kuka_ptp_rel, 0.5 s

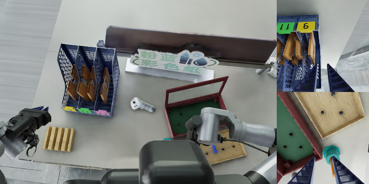R joints -49 -67 56 -136 -66 84 92, 234 -176 129, -1 0 -100, -97 25 1, 35. L joints 3 134 -42 -119 70 -12 -134, 357 450 240, 55 -8 -83, 15 99 0, 21. Camera 71 49 1255, 33 0 -94, -2 -100 0

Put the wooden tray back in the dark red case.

R: PTP_REL {A1 22.14, A2 -14.21, A3 -10.11, A4 -1.16, A5 5.25, A6 -11.62, A7 25.19}
R: GRIP(36.4)
L: PTP_REL {A1 -1.01, A2 -0.42, A3 -0.82, A4 0.07, A5 -1.12, A6 0.30, A7 -0.64}
L: GRIP(22.0)
